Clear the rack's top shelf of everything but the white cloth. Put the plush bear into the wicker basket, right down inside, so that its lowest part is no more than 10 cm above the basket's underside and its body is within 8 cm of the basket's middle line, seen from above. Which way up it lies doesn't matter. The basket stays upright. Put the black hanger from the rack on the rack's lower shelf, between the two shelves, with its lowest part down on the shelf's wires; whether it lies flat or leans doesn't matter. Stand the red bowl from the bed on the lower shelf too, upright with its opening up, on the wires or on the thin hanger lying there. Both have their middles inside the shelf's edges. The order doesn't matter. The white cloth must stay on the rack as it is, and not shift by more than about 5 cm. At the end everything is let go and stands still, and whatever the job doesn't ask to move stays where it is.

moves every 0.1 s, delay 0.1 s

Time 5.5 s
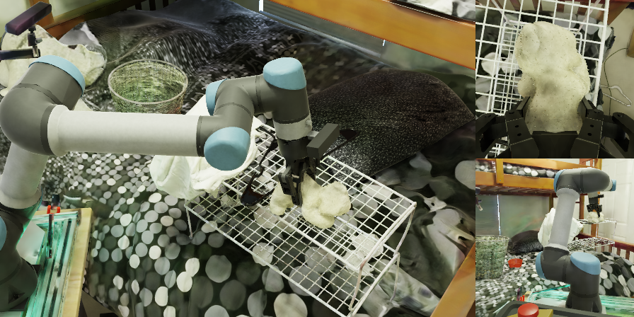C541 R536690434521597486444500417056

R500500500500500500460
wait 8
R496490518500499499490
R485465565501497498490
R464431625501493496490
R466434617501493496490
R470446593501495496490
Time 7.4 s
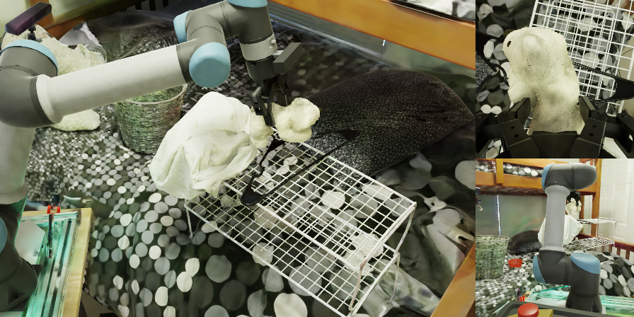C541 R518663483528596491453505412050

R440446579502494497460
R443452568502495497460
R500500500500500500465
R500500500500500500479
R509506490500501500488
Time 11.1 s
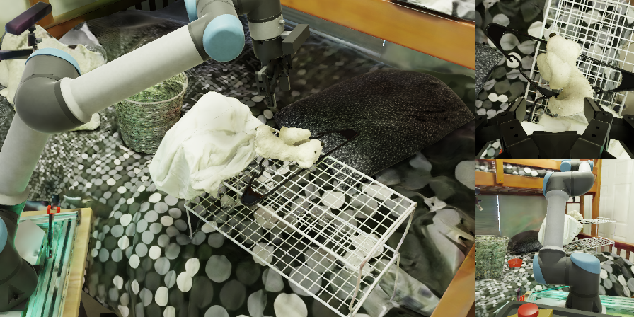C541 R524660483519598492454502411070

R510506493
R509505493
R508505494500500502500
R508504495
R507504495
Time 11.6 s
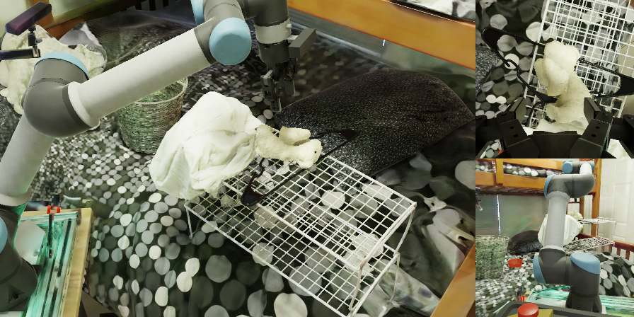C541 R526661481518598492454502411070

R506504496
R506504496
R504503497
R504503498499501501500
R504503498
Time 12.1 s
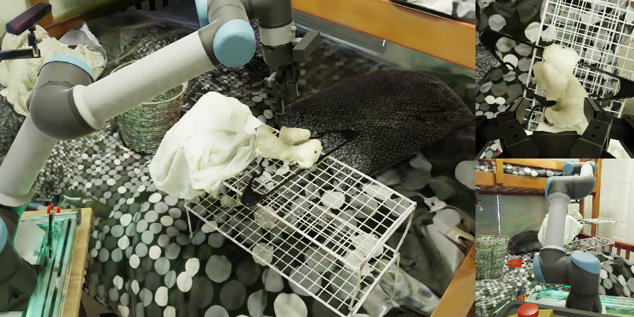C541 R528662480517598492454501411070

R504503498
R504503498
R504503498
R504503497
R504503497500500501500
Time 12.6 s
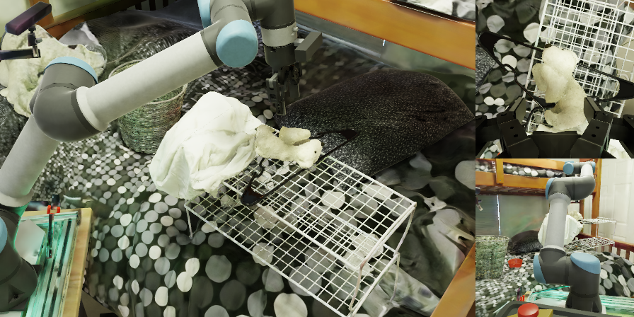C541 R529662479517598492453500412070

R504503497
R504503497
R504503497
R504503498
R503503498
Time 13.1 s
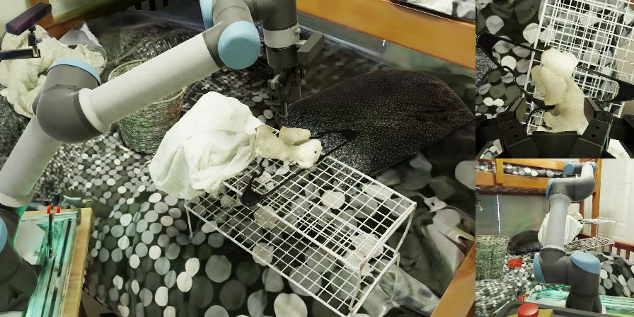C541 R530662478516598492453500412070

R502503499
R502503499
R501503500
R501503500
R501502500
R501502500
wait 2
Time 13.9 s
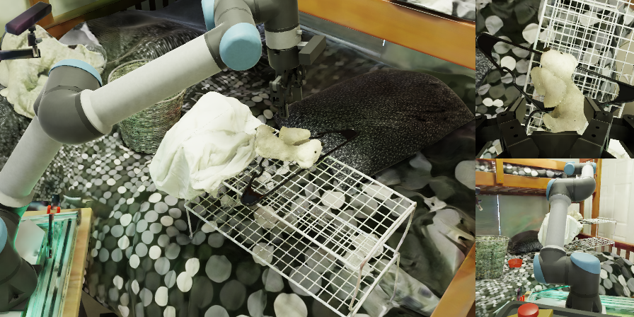C541 R530663478516598492453500412070

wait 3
R500502499502499500500
R501504498503498500500
R501510497506496499500
R502514495508494498500
R502516494509493498500
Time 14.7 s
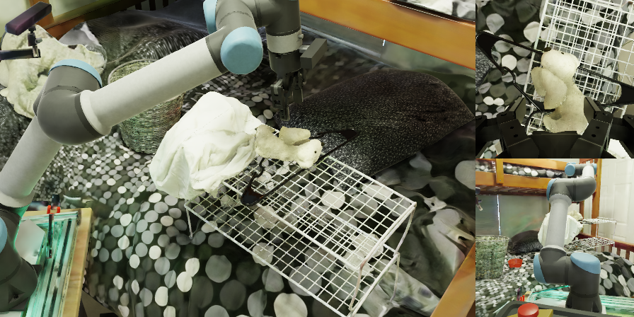C541 R531665478516599494454502411070

R502518494510492497500
R502519493510492497500
R502519493511492497500
R501518494510492497500
R501514495508494497500
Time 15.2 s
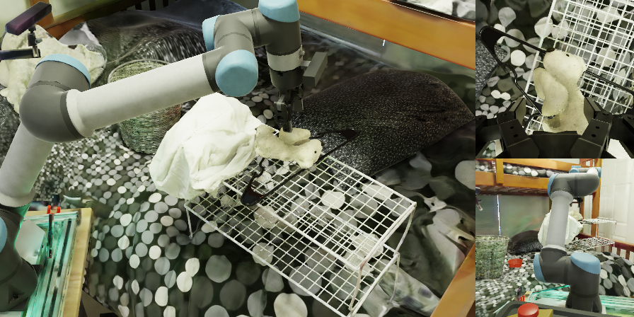C541 R532671476518598506462512408070

R501513497506495498500
R501512498504497498500
R501512500503498499500
R501511500
R501511501
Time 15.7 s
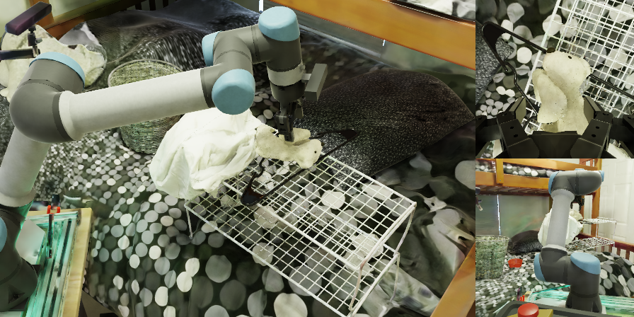C541 R533676475519597513466519408070

R501510501
R500509501501499499500
R500508501
R500506501
R500505501
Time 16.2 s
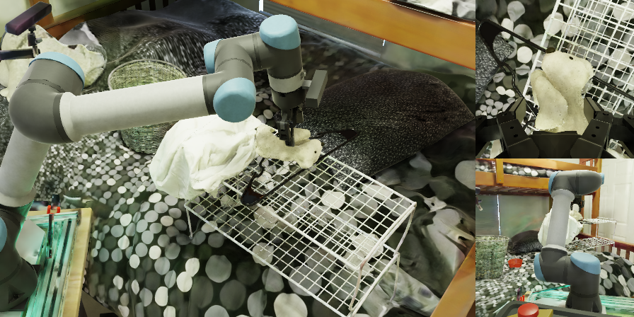C541 R533680475519597514467520408070

R500504501
R500504500
R500504500
R499502500
R499502500
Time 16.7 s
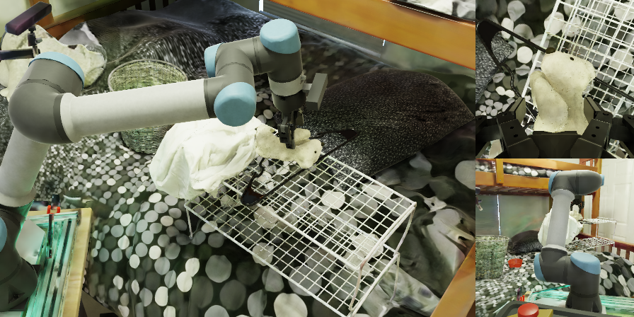C541 R534681475519597514468520408070

R499502501
R499502501
R500502501
hold
R500502501
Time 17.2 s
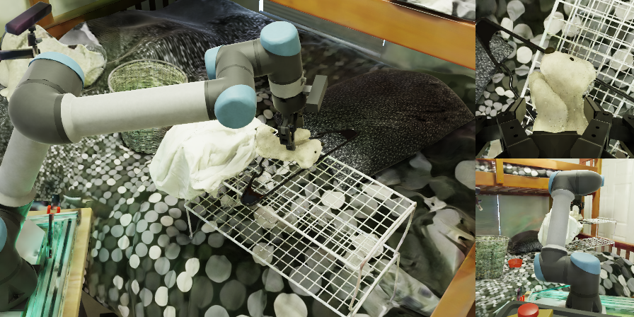C541 R534683475519597514468520408070

R499502501
R499503501
R499504502
R500504502
R500503502
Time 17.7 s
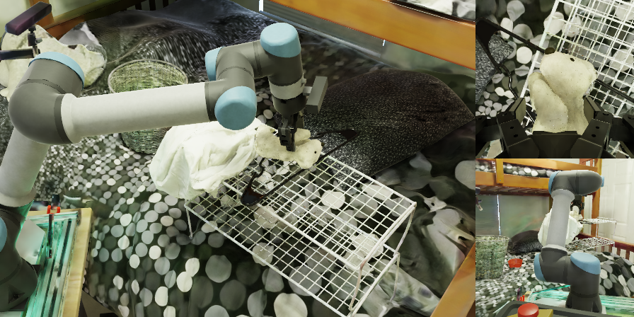C541 R534683475519597514468520408070

R499502502
R499502502
R499502502
R499501502
hold
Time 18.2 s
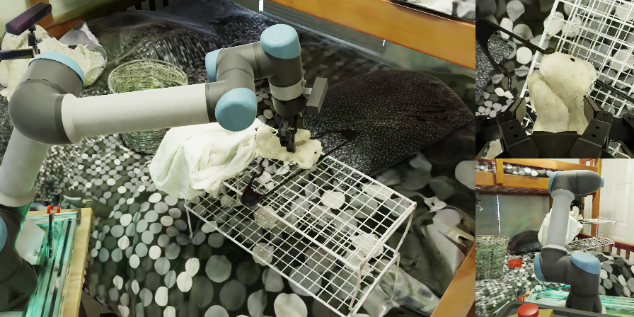C541 R534684475519597514468520408070

hold
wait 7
R499498499497500501500
R499496500493500502500
R499496500493500502460
R500498500494500502460
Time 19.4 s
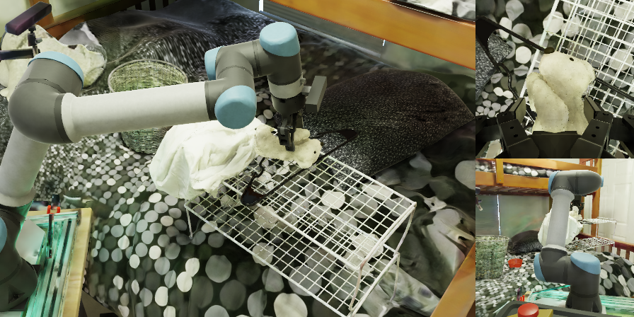C541 R534683476519597512468518407070

R501500500496500502460
R501502500
R501503501499500501460
R501504501500500501460
R501504500500500501469
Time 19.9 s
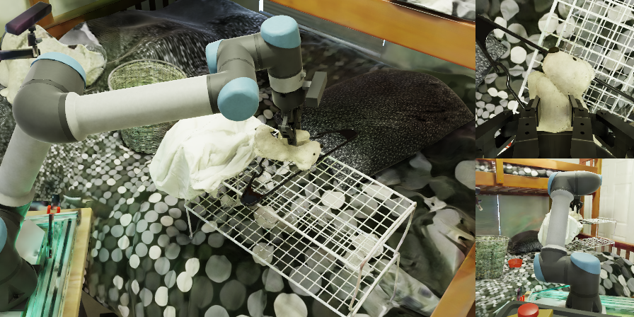C541 R533682476518598508467514406031

R501503500500500500469
R501503500500500500469
R501503500
R500503500
R500503500
R500503500
R500503500
R500503500
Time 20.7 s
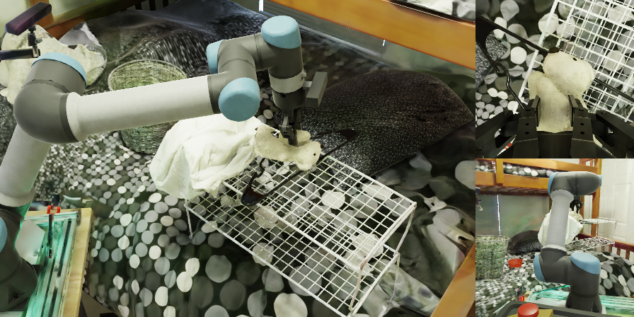C541 R534682476518598508467514406031

R499502500
R499502500
R499503500
R499503500
R499503499
R499502499
R499502499
R499502499
R499502500
R499502499
R499502499
R499502499500500501532
R499502499500500501532
R499502499500500501532
R499502499500500501532
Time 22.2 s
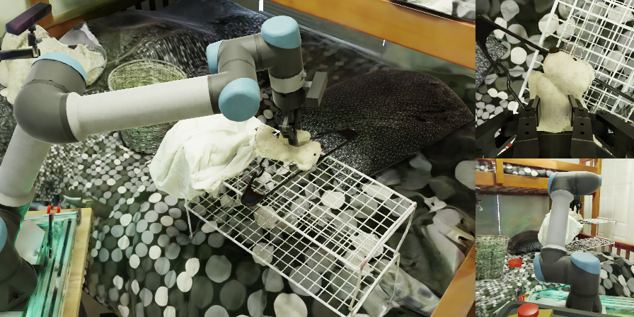C541 R534683476518598508467514406034

R499502500500500501524
R500501500500500500509
R500500500
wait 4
R500498500
R499498500
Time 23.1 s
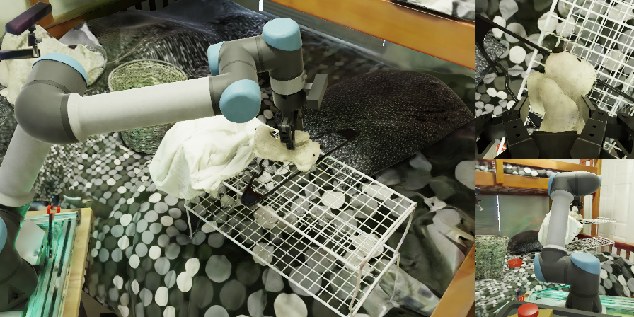C541 R534684476517598508467513406062

R499498499499500500500
R499498499497500501500
R499500499492500502500
R499501499487500504500
R500503499483500505500
R500505499480501506500
R501505500482501505500
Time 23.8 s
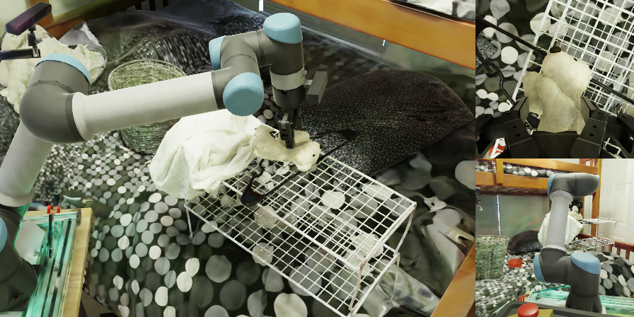C541 R533683475515599497467502406062

R501505500482501506500
R501505500482501506500
R500505500484500505500
R500504500486500504500
R500504501491500503500
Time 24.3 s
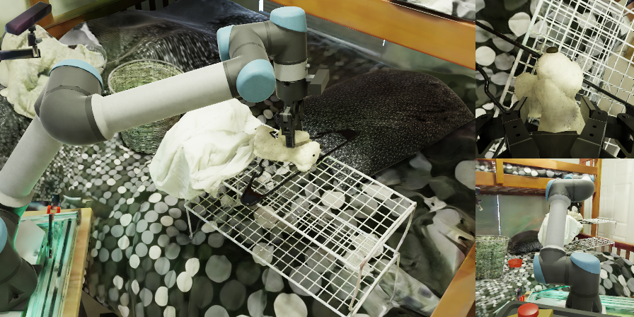C541 R533684475509597478467483407062

R501503501494500502500
R501503501497500501500
R501503501
R501503501
R501503501
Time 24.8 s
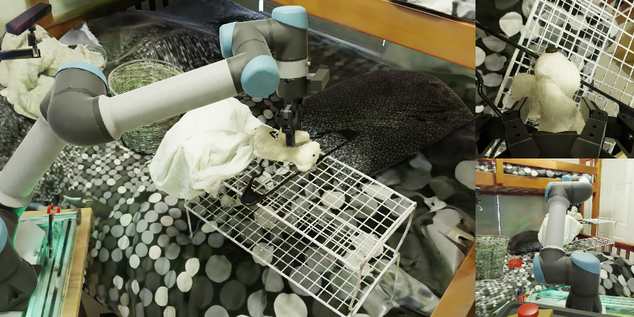C541 R533684475508596474467478408062

R501502501
hold
hold
hold
hold
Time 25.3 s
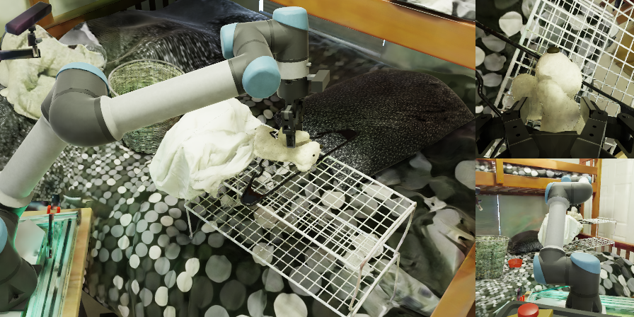C541 R534685475508596473467477408062

hold
R499500499
R498499498
R498499497
R497498497
R497497496
R497497495
R498497495
R498497496500500500460
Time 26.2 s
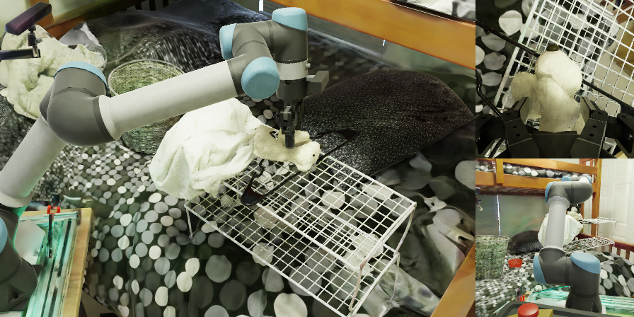C541 R533685475508596474467478408062

R499497496500500500460
R499497497500500500460
R499497497
R499497497500500500460
R499498498500500500464
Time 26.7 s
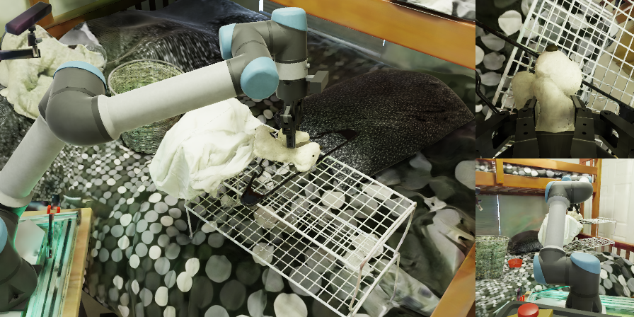C541 R533685474508596474467478408036

R500499499500500500464
R500500500500500500464
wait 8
R502495499
R504490497
R504487496
R506484495
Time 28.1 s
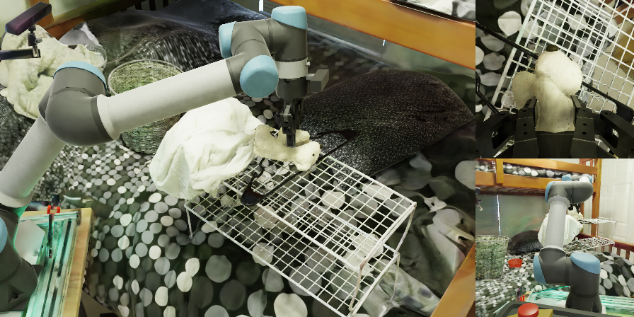C541 R533683473508596474467478408036

R506482494
R506483494
R505488495
R504493496
R503497497
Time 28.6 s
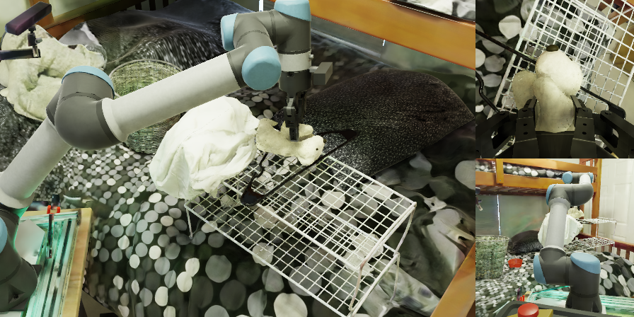C541 R534678472508596474467478408036

R502499498
R502500498
R501501498
R501501498
R501501499
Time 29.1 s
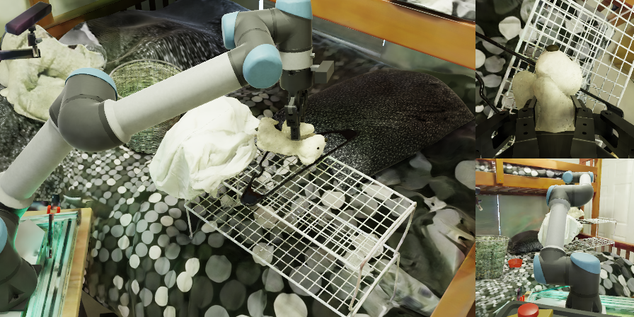C541 R535677472508596474467478408036

hold
hold
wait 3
R496481526502500493490
R483437583507500478490
R483437582507500478490
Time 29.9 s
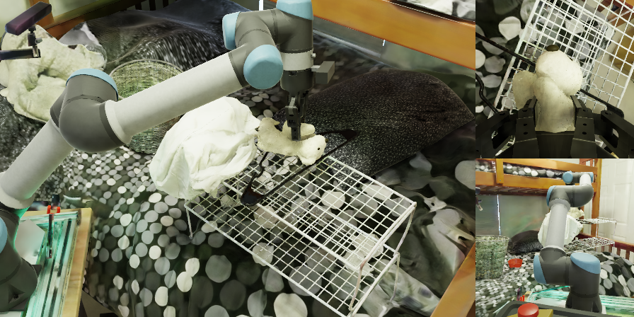C541 R535676473509596474467478408036

R464398627513499467490
R468416602511499474490
R473435577509499481490
R469437571510499482490
R477455549508499488490
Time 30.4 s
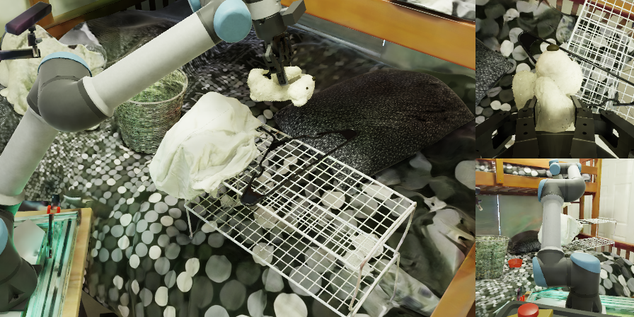C541 R528655502534593483464496407036

R482466535506499491490
R488478521504499494490
R492487512502500497490
R495492506
R496495504
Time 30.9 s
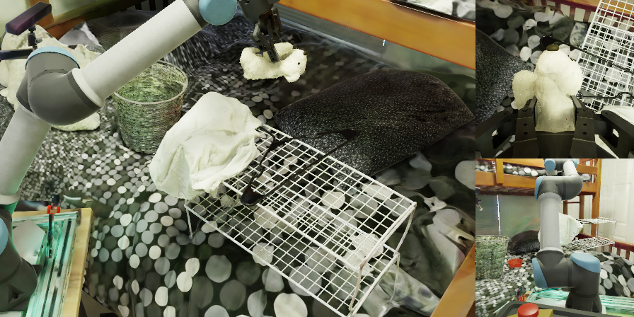C541 R524646511541590489464505407036

R497495502
R498497501
R499498500
hold
hold
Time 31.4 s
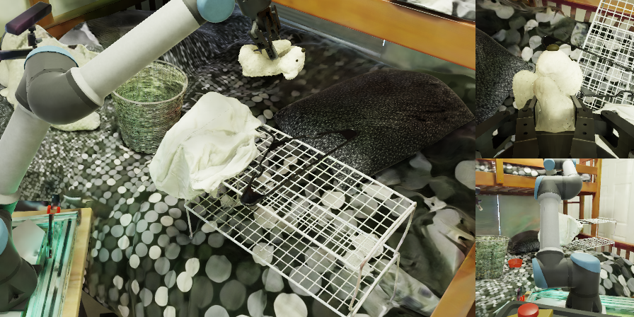C541 R523645512542590489464505407036

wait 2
R494506513501499501490
R473520551504497504490
R438540603507495510490
R441538597506495509490
R402555637508493515490
R419545607506495512490
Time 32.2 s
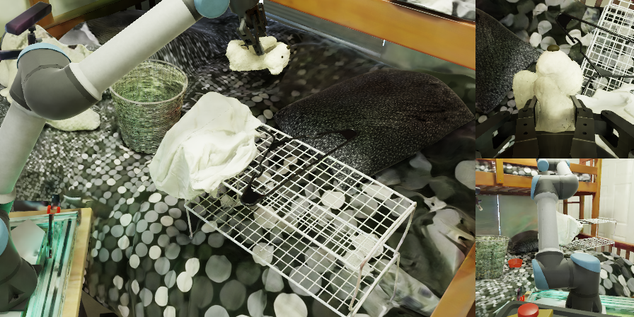C541 R510652533537593495467508406036

R437536580504496510490
R400550606505495514490
R419541582503497511490
R367559616503495517490
R390548591502496514490
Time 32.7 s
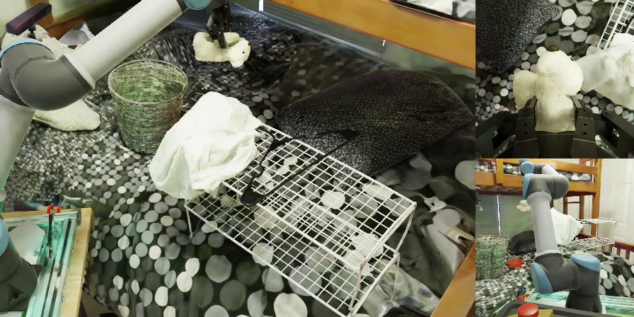C541 R484664563525597501471509405036

R414537567501497511490
R380547578500497515490
R406537558499498512490
R367548571498497515490
R394539554498498512490
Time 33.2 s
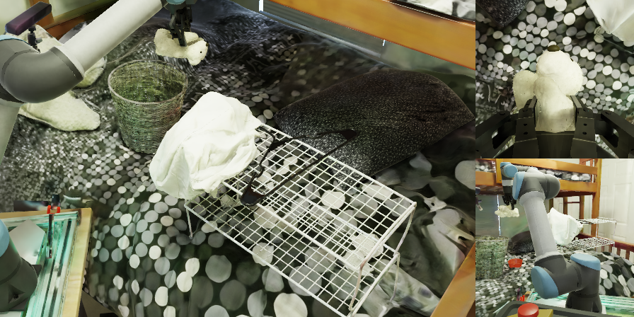C541 R455674584514599503473507404036

R381543553497498513490
R411533537497498510490
R422530529497499508490
R448522519497499506490
R467517512498500504490
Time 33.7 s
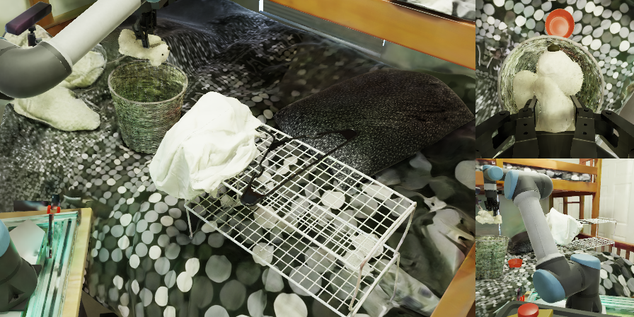C541 R424683598503600502475502403036

R482512507498500502490
R491510503
R495508502
R497508501
R499507501
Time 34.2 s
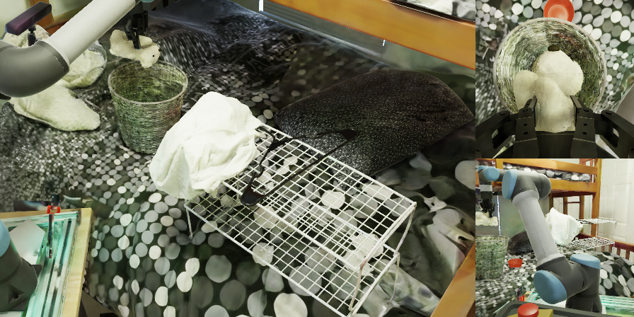C541 R418685600501600501475501403036

R500505500
R500503500
hold
hold
hold
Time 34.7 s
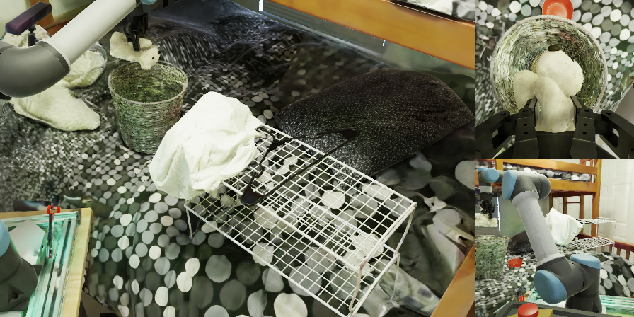C541 R418687600500600500475500403035

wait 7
R502510503
R507540509500500502490
R511583516499500504490
R514632519498500506490
R512618515498500505490
R509646509498500506490
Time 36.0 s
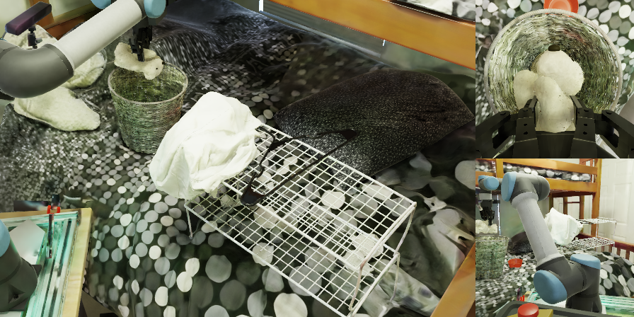C541 R420707604497600499475498403035

R505611504498500505490
R500633496498500506490
R499602495498500505490
R494618488498500506490
R490618482498501505490
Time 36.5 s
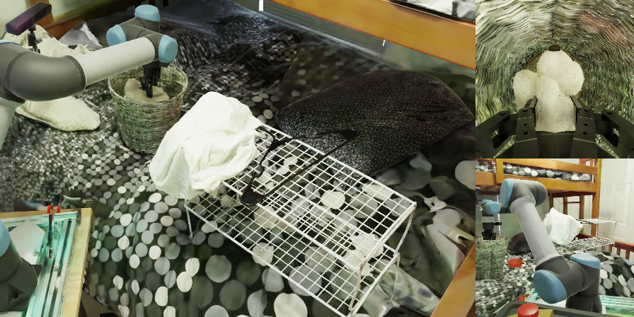C541 R421742605492600497475495403035

R490605481498501505490
R491578484499501504490
R494550488
R497529493
R499516496
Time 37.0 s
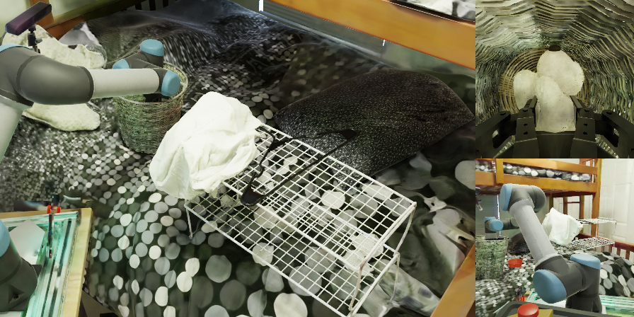C541 R419765601489599496475494403035

R500510497
R500506498
R500503499
hold
hold
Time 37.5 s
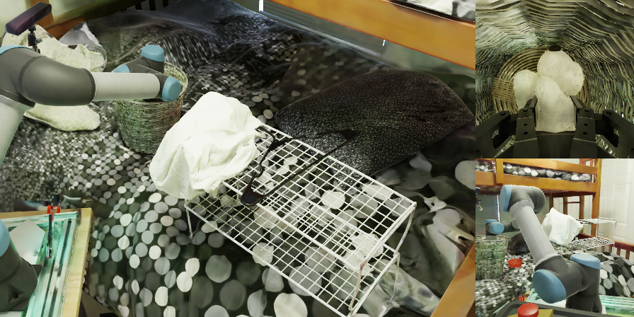C541 R418769600488599496475493404035

R500497501
R500497501
R501497501
R501497501
R501498501
R500498501
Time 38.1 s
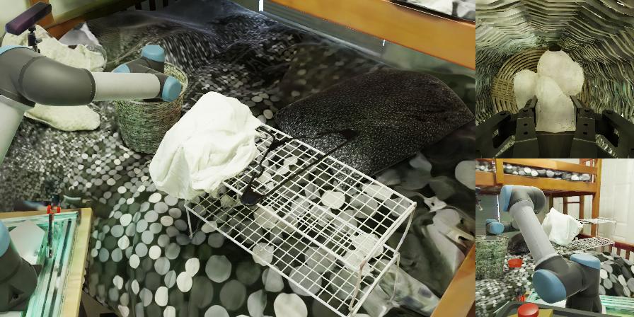C541 R418769600487599496475493404035

hold
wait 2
R500499500500500499533
R500499500500500499533
R500499500500500500533
R499499500500500500533
